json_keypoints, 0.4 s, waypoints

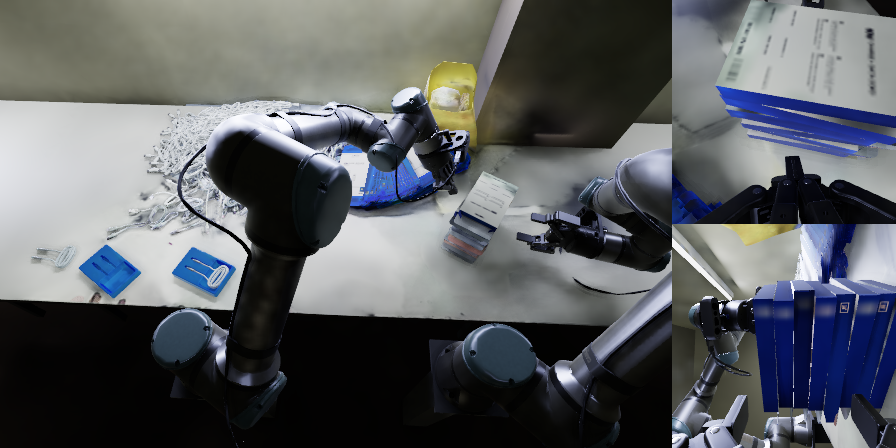R 352 -459 116, 26 97 0, 0 0 -100, 88. L 464 -291 114, -17 -53 -83, -95 30 0, 0. Camera -189 -13 939, 54 4 -84, 5 -100 -1
{"right": {"points": [321.0, -574.4, 116.4, 352.3, -458.5, 170.1, 352.2, -458.6, 62.5]}, "left": {"points": [483.6, -227.7, 213.4, 453.9, -288.2, 113.7, 473.3, -294.3, 113.6]}}

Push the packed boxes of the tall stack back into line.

{"right": {"points": [336.1, -539.4, 118.0, 366.7, -423.3, 171.6, 366.7, -423.5, 64.0]}, "left": {"points": [465.3, -259.1, 211.1, 439.8, -305.3, 102.9, 459.3, -311.3, 102.8]}}
